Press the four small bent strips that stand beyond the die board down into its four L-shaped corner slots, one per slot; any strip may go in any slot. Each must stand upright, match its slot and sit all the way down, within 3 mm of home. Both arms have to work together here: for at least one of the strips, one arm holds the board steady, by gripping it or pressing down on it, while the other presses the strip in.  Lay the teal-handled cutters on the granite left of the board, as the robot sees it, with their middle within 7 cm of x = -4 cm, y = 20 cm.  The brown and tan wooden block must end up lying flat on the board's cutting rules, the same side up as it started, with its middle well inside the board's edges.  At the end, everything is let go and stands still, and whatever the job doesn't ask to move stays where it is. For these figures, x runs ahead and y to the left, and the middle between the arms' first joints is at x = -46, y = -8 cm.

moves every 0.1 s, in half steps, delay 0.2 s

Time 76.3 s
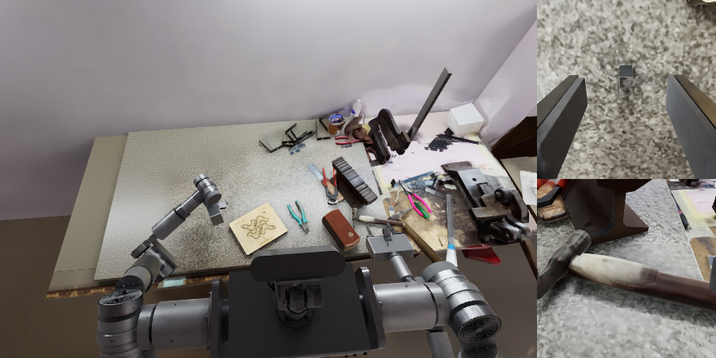C557 R601789379493540591600497509080e623759230 L430800394501600501538501408036e379751338

L497508497
hold
hold
hold
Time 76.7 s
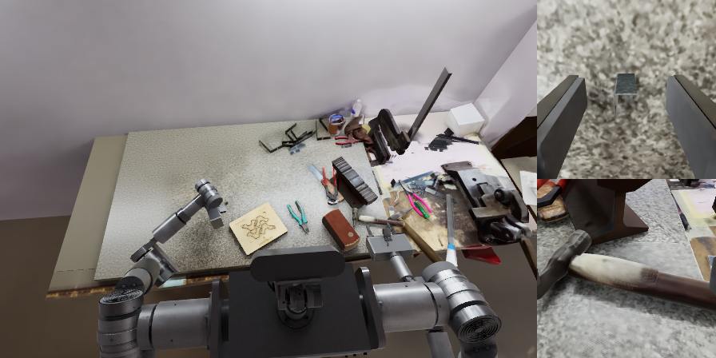C557 R601789379493540591600497509080e623759230 L429806393500600501537501407036e379753336

L502500501500500500470
L500500500500500500470
L500498500500500500489
hold
hold
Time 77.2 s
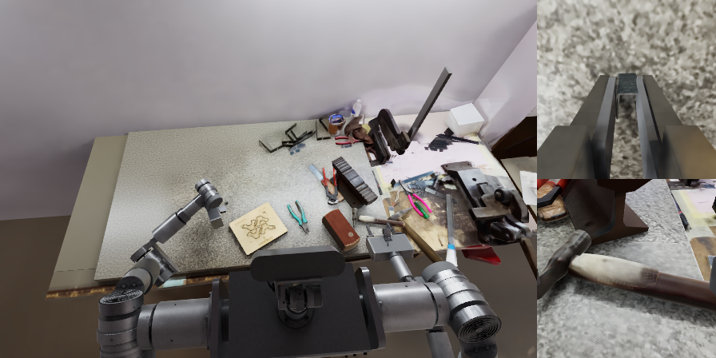C557 R601789379493540591600497509080e623759230 L429806393500600501537501407009e378753336

hold
L500488500
L500476500
L531460494500484500500
L560448487500468500500
L575442484501466498500
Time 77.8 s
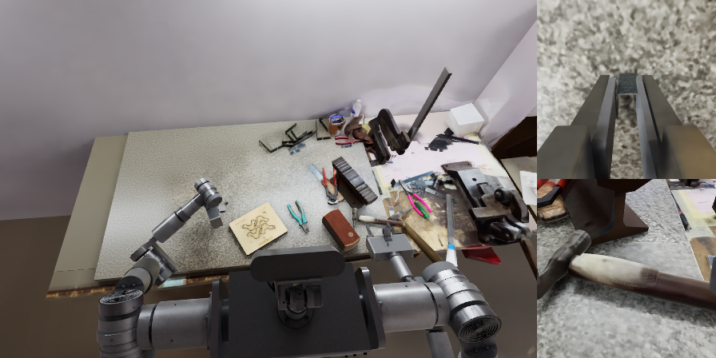C557 R601789379493540591600497509080e623759230 L428805393499600500537501407009e378752336

L578442484504466498500
L549466491503482497500
L520490498
hold
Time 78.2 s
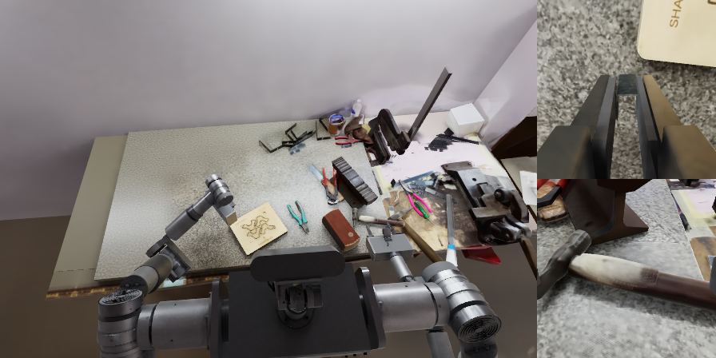C557 R601789379493540591600497509080e623759230 L442792389499600501562501421009e392753340

hold
hold
R480464499500500500460
R460430498500500500460
R473450501502500501460
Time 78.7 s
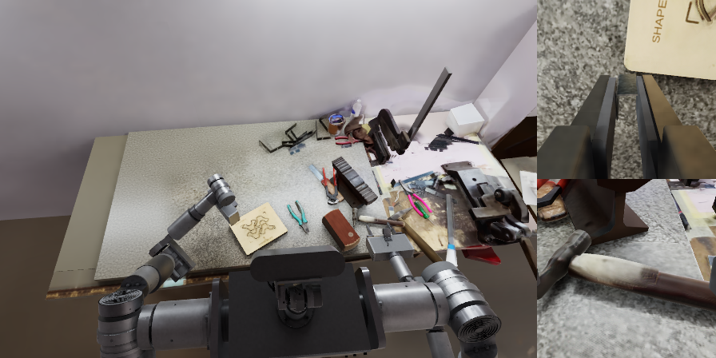C557 R601788379493541591600497509071e622760230 L444792389500600501562501422009e393753340

R493484502502500501460
R500498500500500500470
R500500500500500500491
hold
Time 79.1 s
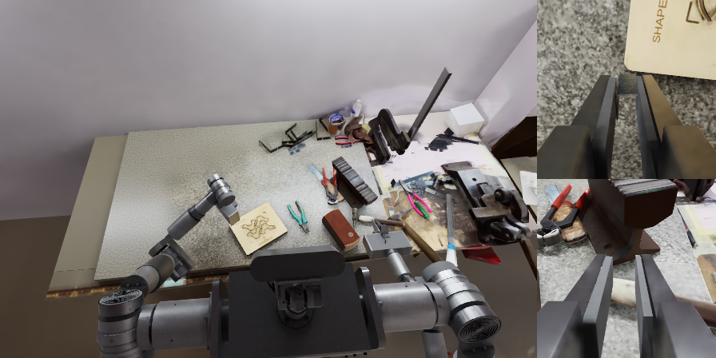C557 R596780378493540591600498509010e617761230 L444792389500600501562501422009e393753340

hold
R492500504e497504503
R467504512501494506500e497512516
R431506524500486513500e499526536
R398506533499480514500e500538557
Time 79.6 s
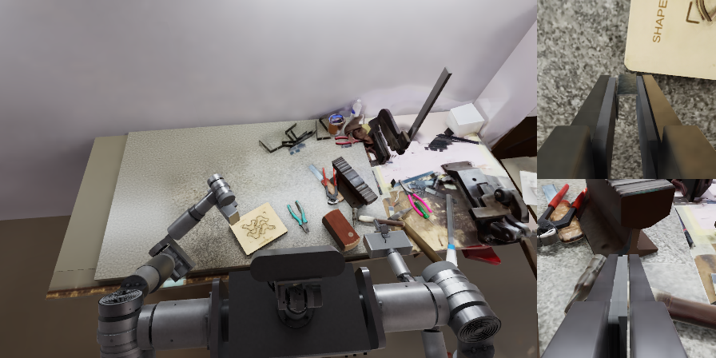C557 R595781379492540591600498509000e617762232 L444792389500600501562501422009e393753340

R367502538499472517500e502546577
R343496539499466517500e502550595
R327494534499460514500e502550611
R315490524498454512500e504546625
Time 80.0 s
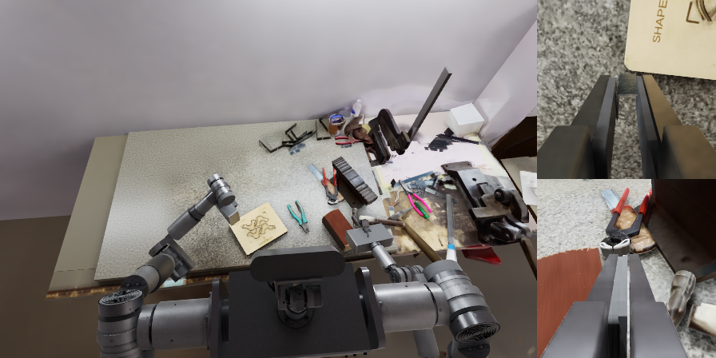C557 R571782385472540587596510526000e617770244 L444792389500600501562501422009e393753340

R315490511498450506500e506538637
R321494497498448499500e507528646
R340500490499448494500e508516651
R360512481500448487500e509502653
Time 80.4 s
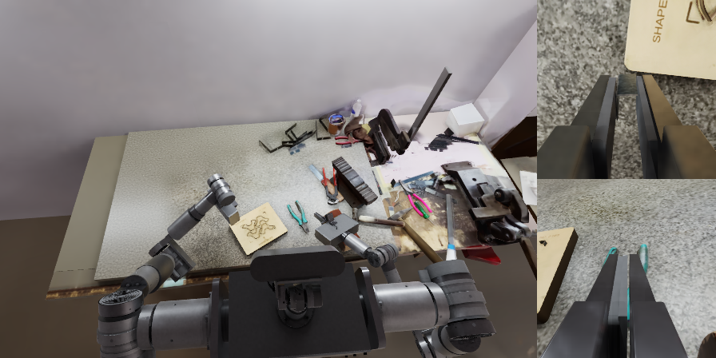C557 R532782388441540570580518557000e618778270 L444792389500600501562501422009e393753340

R389522481501450480500e511490654
R416530485502454476500e510478648
R444536493503460474500e511468638
R470540499502466473500e512460627
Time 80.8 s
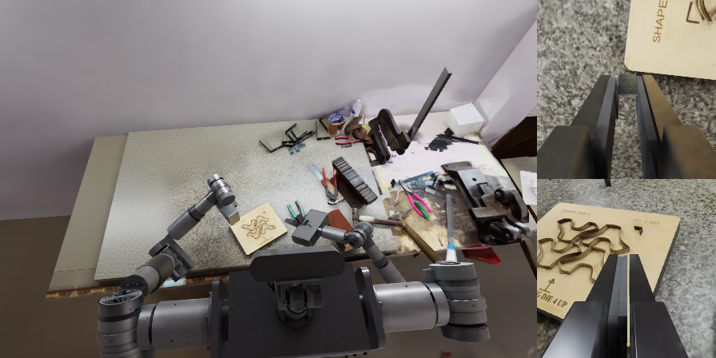C557 R504787382424548543554513583000e620778301 L444792389500600501562501422009e393753340

R494542508502472473500e512456608
R507536516503478474500e510456591
R513526521502486478500e509460574
R513518519503490484500e506470552
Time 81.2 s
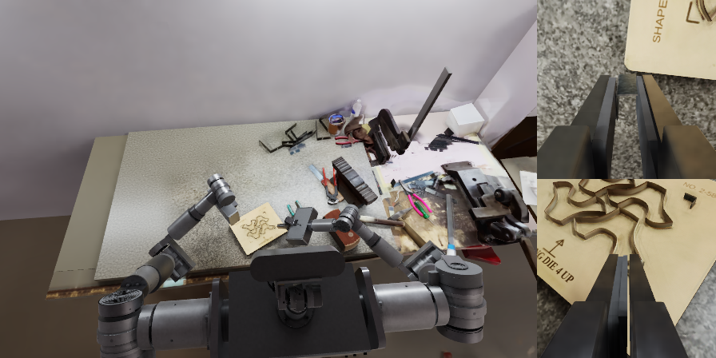C557 R498796381426563524534504594000e622771325 L444792389500600501562501422009e393753340

R510510513502494491500e504482529
R503504505e501492511
hold
hold
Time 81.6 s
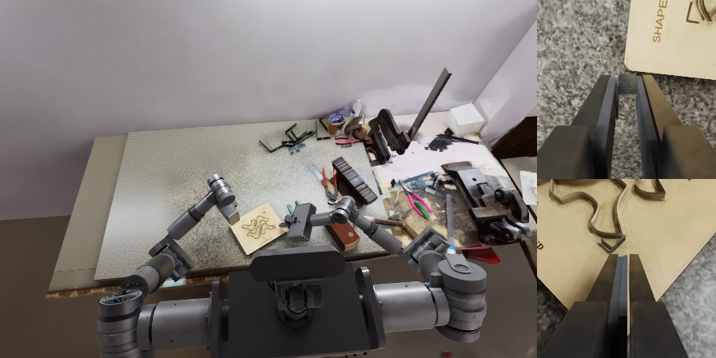C557 R500800383432570520528500596000e623766335 L444792389500600501562501422009e393753340

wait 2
R502502501
R500504500
hold
R500504500
R500506500
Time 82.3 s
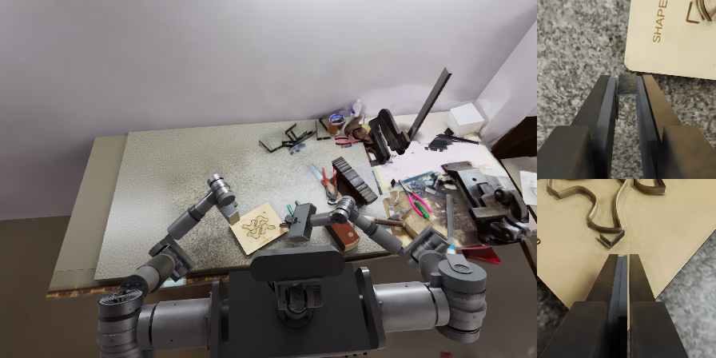C557 R501801383432571520528500596000e623765335 L444792389500600501562501422009e393753340

R500504500
R500504500
R500504500
R500504500
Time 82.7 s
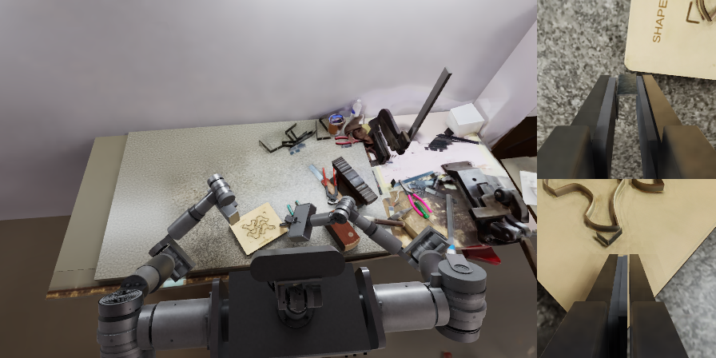C557 R501801384432570520528500596000e623766335 L444792389500600501562501422009e393753340

R498504499
R498506499
R500504500
R500504500
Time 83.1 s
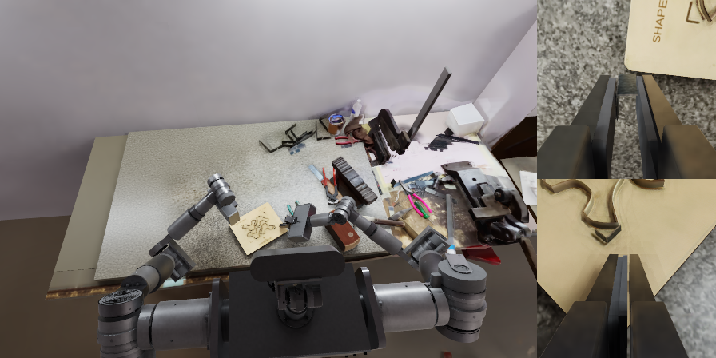C557 R501802384432570520528500596000e623766335 L444792389500600501562501422008e393753340

R500504500
R501504498
R500500500
R500500500
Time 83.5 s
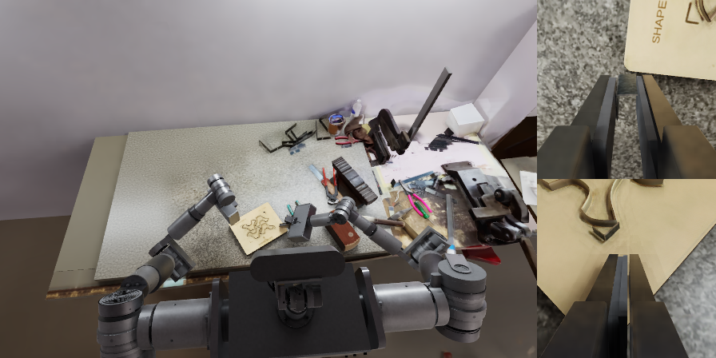C557 R501803384432570520528500596000e623766334 L444792389500600501562501422008e393753340

hold
hold
hold
R500502500
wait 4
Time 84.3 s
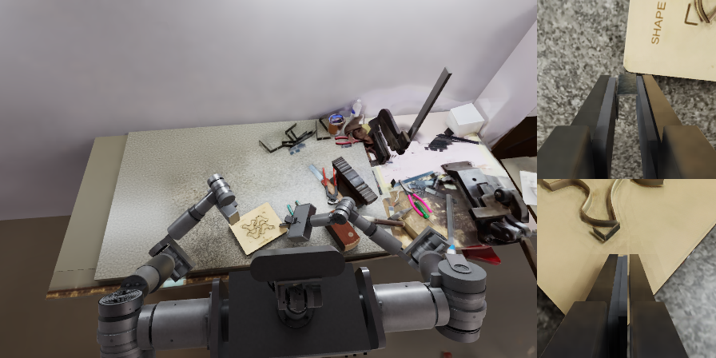C557 R500803384431570520528500596000e623766334 L444792389500600501562501422008e393753340

hold
R500502500
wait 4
L500502500500498500500e502500501
L501502498500494500500e503500500
L504502498499486502500e506500499
L508504499499480502500e507502501
L510504498502476501500e508502499
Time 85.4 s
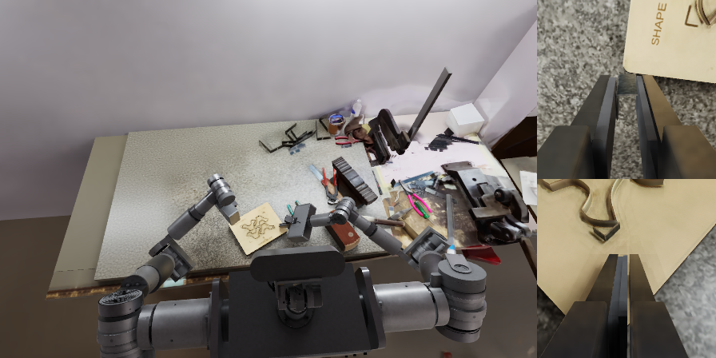C557 R500803384431570520528500596000e623766334 L444792389500600501565501424008e394753340

L511506496502470501500e510504498
L514506496500466500500e513504497
L517508496500464500500e513504497
L517508496500460500500e514504499
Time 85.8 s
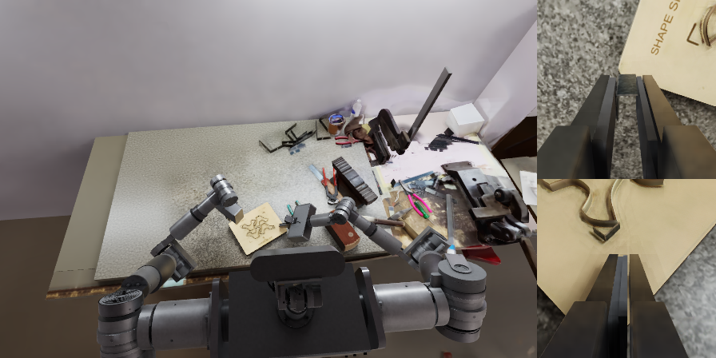C557 R500803384431570520528500596000e623766334 L445793389498600501580502440008e395753340

L517508496500458500500e515506497
L519508495502456501500e515506497
L519508495502456501500e515504497
L518508494502456501500e515506497
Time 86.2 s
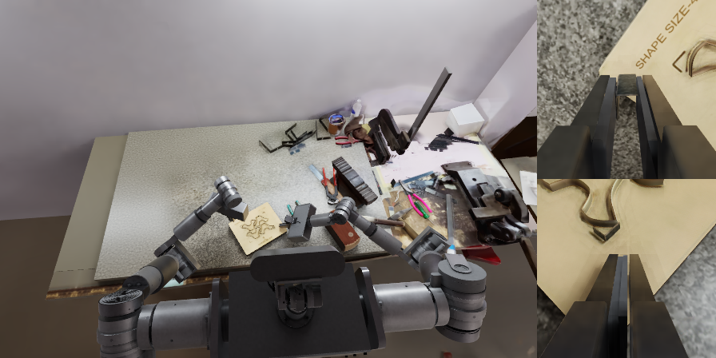C557 R500803384431570520528500596000e623766334 L448794388498600501593502464008e398754340

L518508494502454501500e517506496
L519508492500456500500e517506496
L518508494501458498500e514504496
L518506494503460500500e513504497
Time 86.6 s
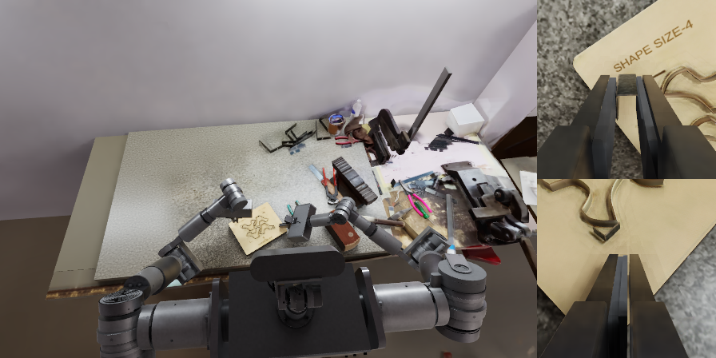C557 R500803384431570520528500596000e623766334 L452796387497600501600503504008e402755339

L517506496502462501500e514502499
L517506496502466501500e515502497
L514504496500470500500e513504497
L511504496500474500500e510502498
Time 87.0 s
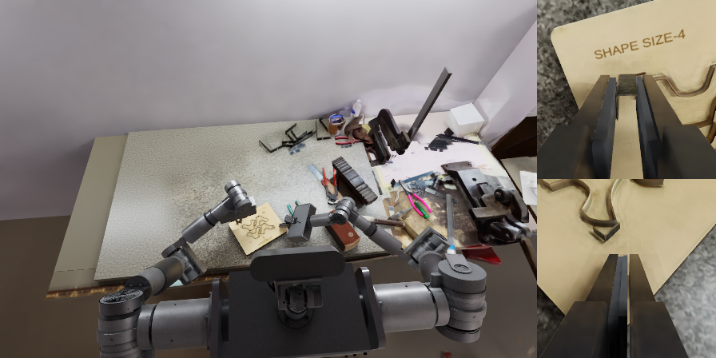C557 R500803384431570520528500596000e623766334 L455797386496600502594503534008e404756339

L508504496503480500500e507502498
L507502498501486498500e504502498
L504502498500492500500e504500498
Le503500500
